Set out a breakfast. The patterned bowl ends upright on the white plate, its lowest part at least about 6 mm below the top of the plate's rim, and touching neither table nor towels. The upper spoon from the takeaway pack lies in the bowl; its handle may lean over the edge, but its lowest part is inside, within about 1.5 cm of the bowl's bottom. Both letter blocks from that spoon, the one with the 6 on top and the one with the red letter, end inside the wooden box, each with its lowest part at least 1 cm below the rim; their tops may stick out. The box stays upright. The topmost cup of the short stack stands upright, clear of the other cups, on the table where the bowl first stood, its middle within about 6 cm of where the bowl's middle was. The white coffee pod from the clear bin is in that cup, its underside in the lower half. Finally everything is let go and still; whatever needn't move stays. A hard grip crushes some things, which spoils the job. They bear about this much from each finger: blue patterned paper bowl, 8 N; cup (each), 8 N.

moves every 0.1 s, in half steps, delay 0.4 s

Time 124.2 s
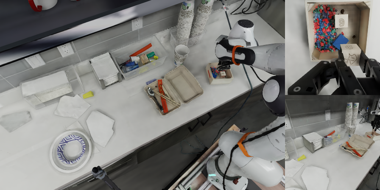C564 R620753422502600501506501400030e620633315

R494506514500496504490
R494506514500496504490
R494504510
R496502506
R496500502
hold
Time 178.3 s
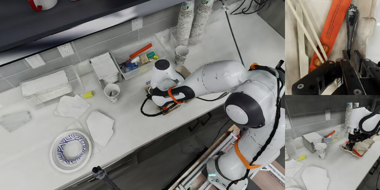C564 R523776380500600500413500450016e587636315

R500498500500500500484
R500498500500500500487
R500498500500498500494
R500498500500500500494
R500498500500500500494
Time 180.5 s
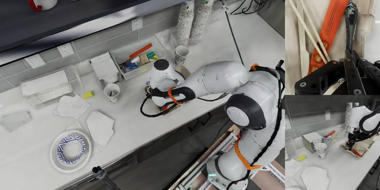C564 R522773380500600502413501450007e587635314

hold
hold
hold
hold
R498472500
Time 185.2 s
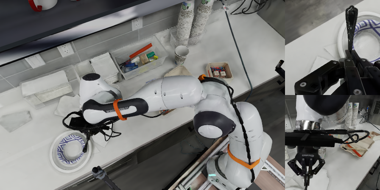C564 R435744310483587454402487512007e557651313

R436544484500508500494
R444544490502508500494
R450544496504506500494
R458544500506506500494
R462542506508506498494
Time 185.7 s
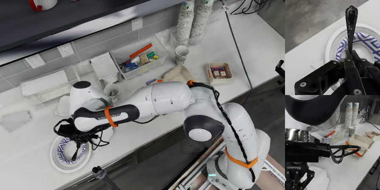C564 R424747301481585451402488516007e550658312

R468542508508506498494
R470540510508506498494
R474540510508504498494
R474540510510504498494
R478540512510504498494
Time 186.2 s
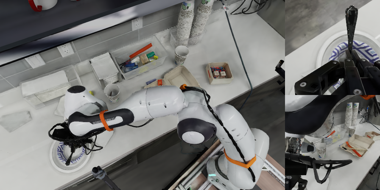C564 R417749296480584449402488517007e546663311

R484538514508506496494
R488536518508506496494
R490534520508506496494
R492532520508504498494
R492532520508504498494
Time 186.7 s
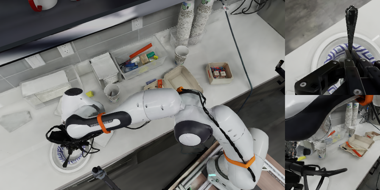C564 R414750294480584449402487517007e543666310

R494528516508504498494
R492520510506504498494
R494510504
R496502500
hold
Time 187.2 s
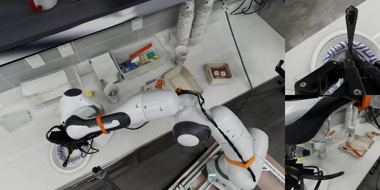C564 R414752296480585451402488518007e543668310

R500496502
R502498502
hold
hold
hold
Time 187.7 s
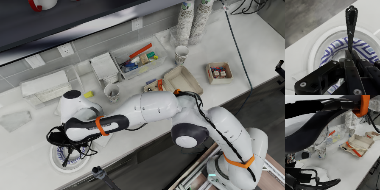C564 R413755296480586453403488519007e541669309

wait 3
R494520494
R488536488
R482548484
R480540488
R476536490
R476530494
R476526494
R476522496
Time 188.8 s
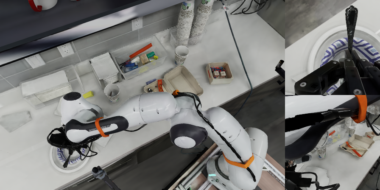C564 R412759295481586453402489519007e540671309

R478520496
R478520496
R480520496
R480520496
R482514498
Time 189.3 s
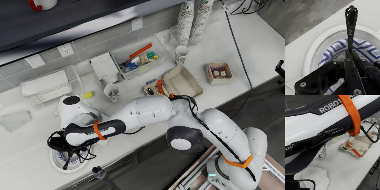C564 R410764293481586452402489519007e538675309

R484508498
R486504500
R488502502
R490502502
R492502500
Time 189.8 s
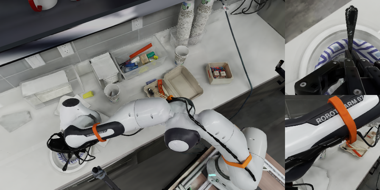C564 R409767293481586452402489519007e536678308

R496504500
hold
hold
hold
R500498500500498502518
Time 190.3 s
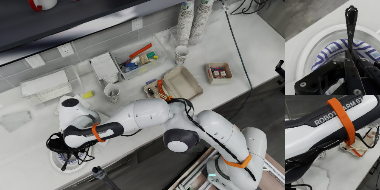C564 R408767293480586453403488519007e536679308

R500498500500498502518
R500498500500498500517
R502500498500498500508
hold
hold
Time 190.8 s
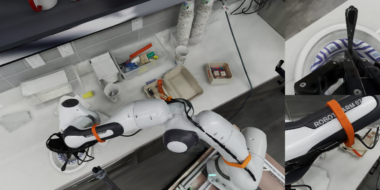C564 R407768293480586453403488519012e536680308

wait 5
R508474514
R514450528
R528422544
R544402556
R566386566
R586380566
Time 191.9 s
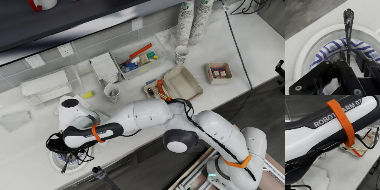C564 R407767293480586453403487519025e536679308

R576412542
R560444514
R542476490494500498500
R528494478494500498500
R522498480494500500500
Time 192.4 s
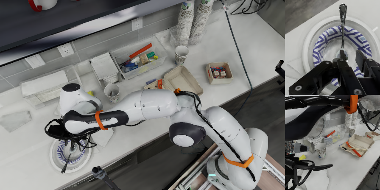C564 R412751306479587455403486519025e541671311

R516496490
R510496498
R506498500
hold
hold
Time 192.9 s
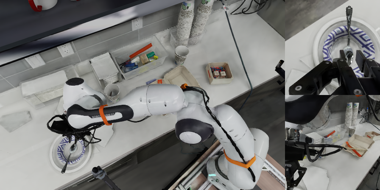C564 R417746306481586453402488518025e545664312

R496500500
R494500500
R496500502
R496500502
R496500500
